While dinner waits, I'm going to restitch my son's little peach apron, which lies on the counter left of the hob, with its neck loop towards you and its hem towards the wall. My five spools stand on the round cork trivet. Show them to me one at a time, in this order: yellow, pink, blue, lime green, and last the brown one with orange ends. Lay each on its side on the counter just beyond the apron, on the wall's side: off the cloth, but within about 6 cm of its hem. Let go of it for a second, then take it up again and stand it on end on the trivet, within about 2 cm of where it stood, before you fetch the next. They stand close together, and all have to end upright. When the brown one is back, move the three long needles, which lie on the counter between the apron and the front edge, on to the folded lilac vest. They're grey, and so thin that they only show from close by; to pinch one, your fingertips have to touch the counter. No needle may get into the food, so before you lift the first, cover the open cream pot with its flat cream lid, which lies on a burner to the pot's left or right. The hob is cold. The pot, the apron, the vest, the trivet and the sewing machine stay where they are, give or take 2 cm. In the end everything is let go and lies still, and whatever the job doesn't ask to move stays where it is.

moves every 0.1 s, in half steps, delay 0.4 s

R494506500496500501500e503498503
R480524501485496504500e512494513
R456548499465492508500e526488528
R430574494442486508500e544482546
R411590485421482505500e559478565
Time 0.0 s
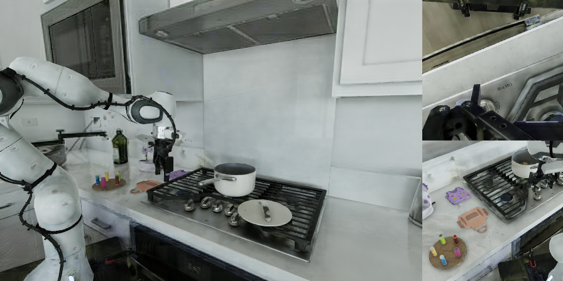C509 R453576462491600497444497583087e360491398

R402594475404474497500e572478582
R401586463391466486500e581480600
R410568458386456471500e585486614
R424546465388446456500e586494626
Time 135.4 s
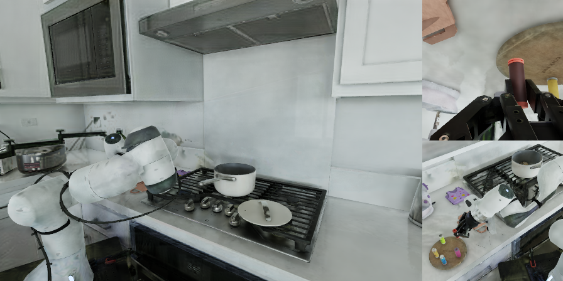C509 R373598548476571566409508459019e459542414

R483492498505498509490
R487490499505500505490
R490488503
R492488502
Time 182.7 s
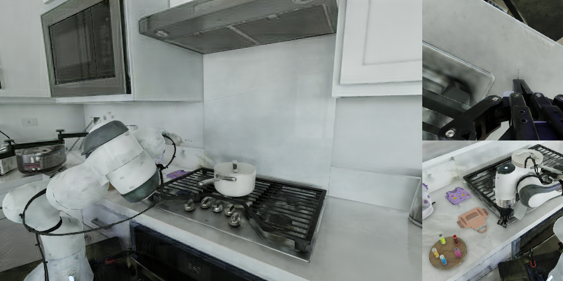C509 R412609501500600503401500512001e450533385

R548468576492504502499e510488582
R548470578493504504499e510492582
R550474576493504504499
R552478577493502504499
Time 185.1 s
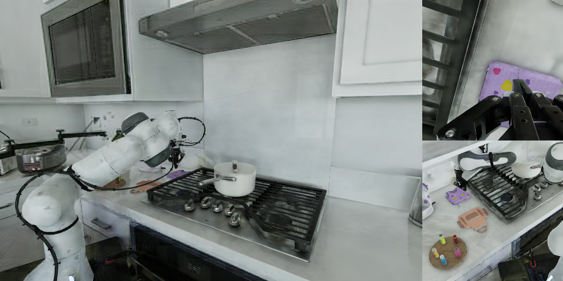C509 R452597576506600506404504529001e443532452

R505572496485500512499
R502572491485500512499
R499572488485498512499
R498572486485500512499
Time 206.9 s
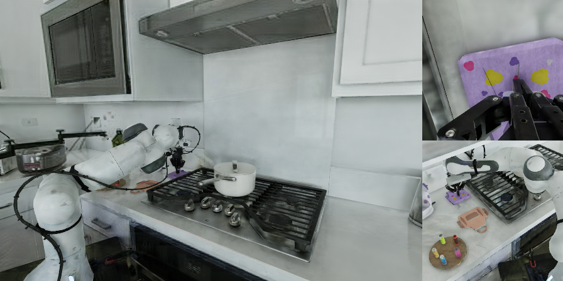C509 R450609588499600500427500568001e436543469

hold
hold
hold
hold
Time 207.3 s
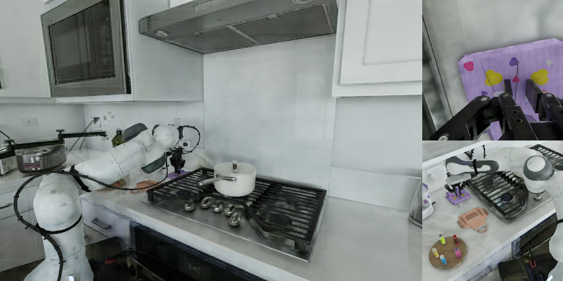C509 R450609588500600500426500568023e436543469

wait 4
R495492497
R490482494
R473468476500492500500
R455456458501486502500
R438458440501482502500
R431464428501480502500
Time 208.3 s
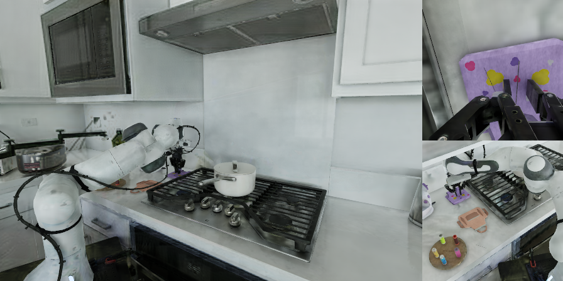C509 R450609588500600500426501568023e436542468

R430472424501482502500
R425480423501484502500
R422484426503484503500
R422486434505484503500
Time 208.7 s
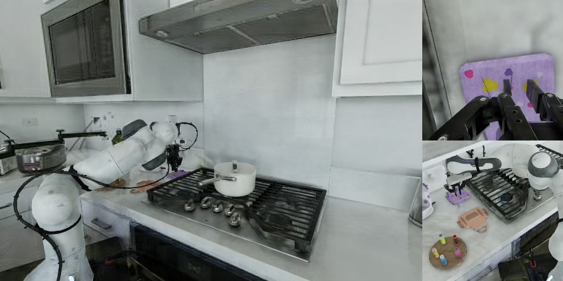C509 R444604583501600499421501562023e438537463

R422486436507484502500
R421484439509484502500
R424482442509484504500
R424482442509484504500
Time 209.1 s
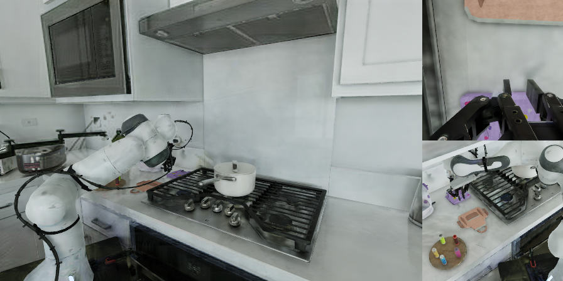C509 R434603571501600496416503554023e442532453

R424480442509484504500
R425478446511486503500
R426478448511486501500
R424476448511486501500
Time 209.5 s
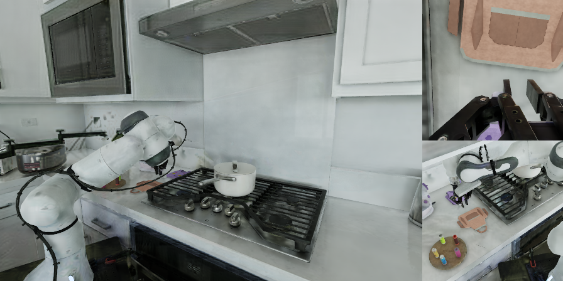C509 R423604560501600495411503546023e445529445

R427476452511486501500
R427474452511484503500
R427474452513484503500
R428474455513486503500
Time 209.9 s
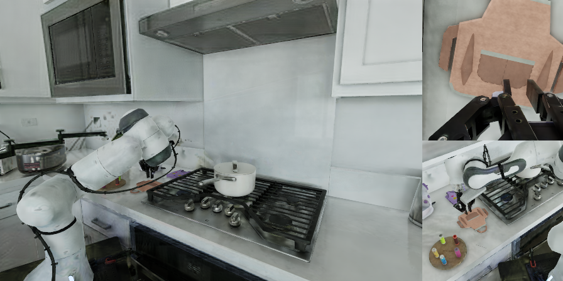C509 R413605550501600495407503538023e447527439

R426474456513486503500
R426474456514484505500
R427474460514484505500
R425476460514484505500
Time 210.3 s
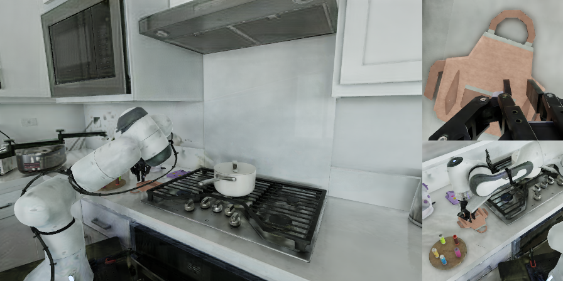C509 R402606539502600495404503529023e448526433

R424476463512484507500
R427476468512486507500
R434476477515486508500
R440474485515486508500
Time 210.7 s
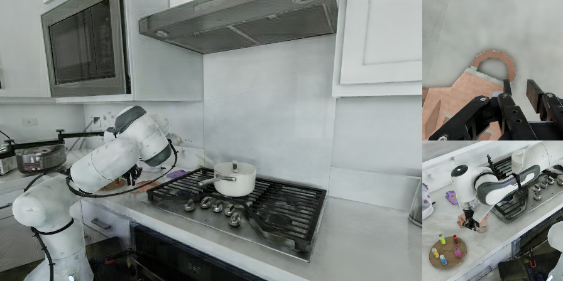C509 R393608529503600494402504520023e449525429

R448472493515488508500
R460468505515490510500
R464468512515492510500
R468466519515494510500
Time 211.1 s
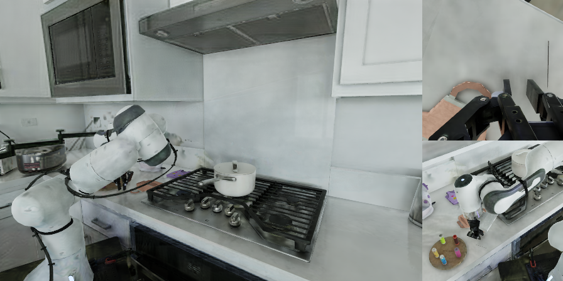C509 R384611520505600494401505512023e449524427

R470466521515494510500
R471466522515494510500
R474464528517496510500
R475464530517496510500
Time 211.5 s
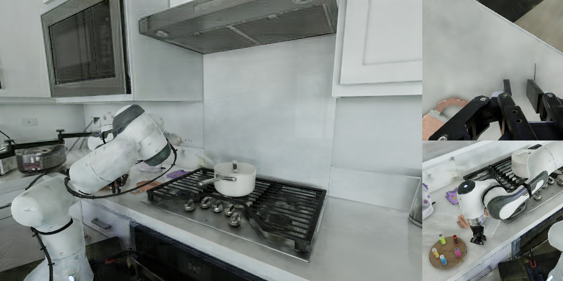C509 R380613516505600493400505507023e449524426

R477464529517496510500
R477464531517496510500
R480462534517498510500
R483460538517498510500
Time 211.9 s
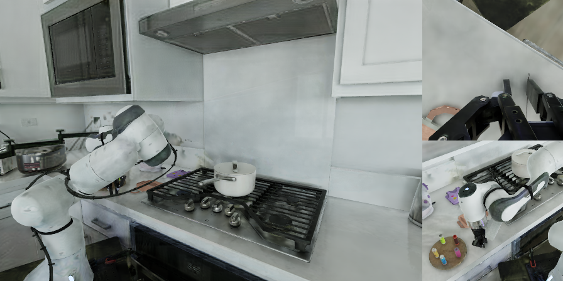C509 R378614514505600493400505505023e449524426

R485460537517498510500
R485460537517498510500
R486460539517498510500
R492466533514498506500
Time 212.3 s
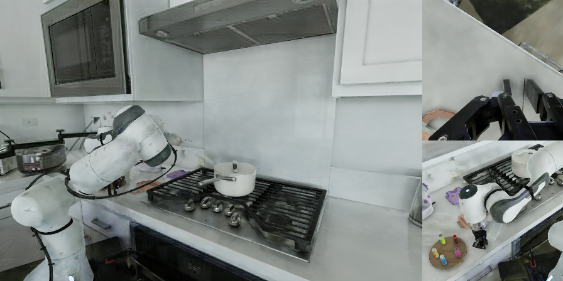C509 R377614513504600493400505504023e449525426

R496476524511500503500
R500488515505500503500
R500496508
R501500504
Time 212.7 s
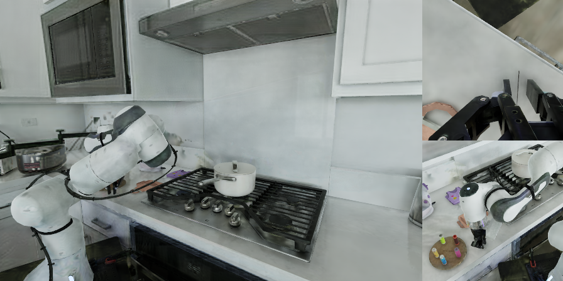C509 R375611516501600498400501504023e450525425

hold
hold
hold
hold
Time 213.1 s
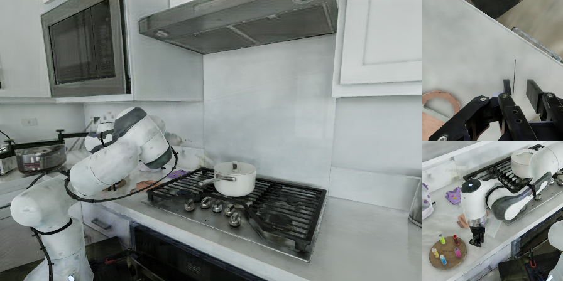C509 R375609517500600501400500504023e451526424

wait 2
R502512499
R500520500
R500520500
R499520502
R499518502
R497514503
R496514501
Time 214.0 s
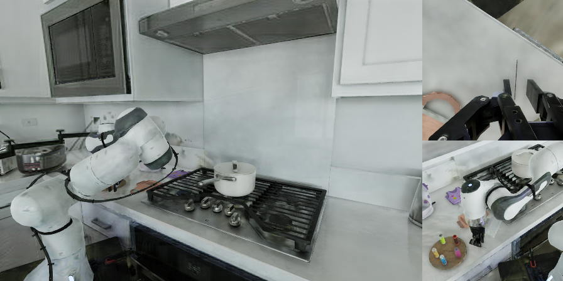C509 R376611517500600499400500504023e451527424

R496514501
R496516499
R496516499
R495514497
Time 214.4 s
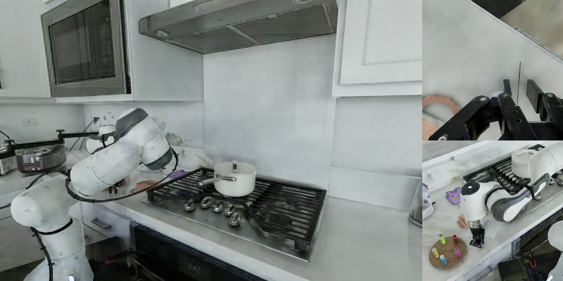C509 R376613517500600499400500504023e451527425

R493510498
R493508498
R493508498
R493508496
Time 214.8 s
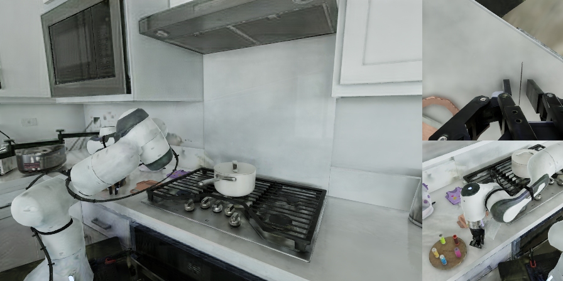C509 R376614518500600499400500504023e451527426

R495508495
R495508495
R495508495
R496508495
R496508495
R496508495
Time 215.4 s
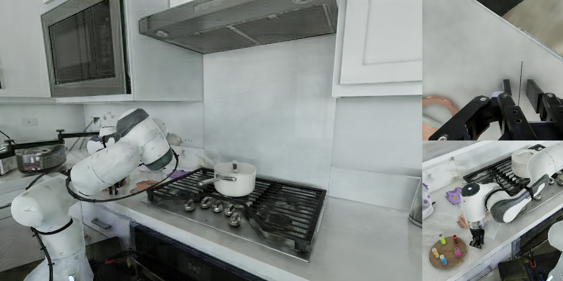C509 R376614518500600500400500503023e451527426

R496508495
R498508492
R498508492499502498477
R498508492499502498477
R498508492499502498481
R498508492499502498490
R498508492
R498506492
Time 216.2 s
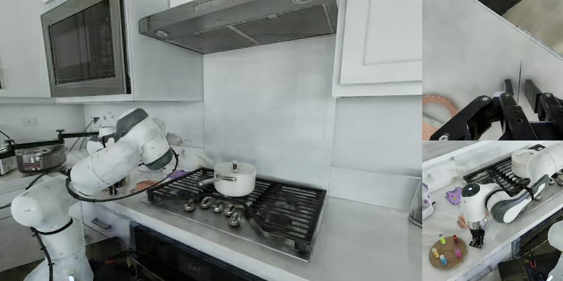C509 R376614518500600501400500503010e451527426

R498506492
R498506492
R498506492
R498506492
R498506492
R498496492
R498486494
R510466506498504501500
R521446517498506501500
R542436538498508501500
R560430552498510499500
R567434556496508499500
R572442559494506500500
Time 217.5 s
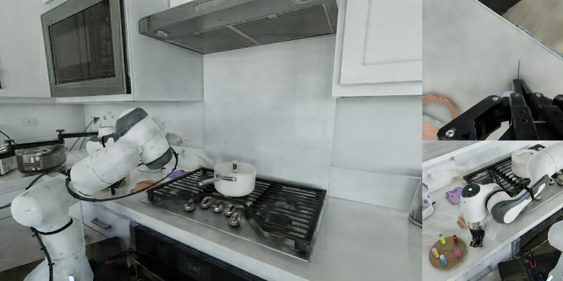C509 R376613519500600501400500504001e451527426

R573450561494504500500
R574458565491504498500
R552468546491502498500
R552472548489502499500
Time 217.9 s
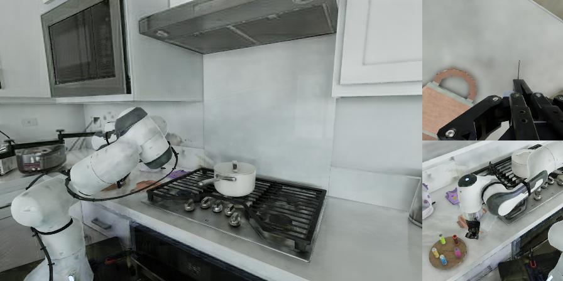C509 R384607528500600504400500509001e450526426

R555472551490502501500
R568472558492502500500
R555474543492502500500
R558476544490502501500
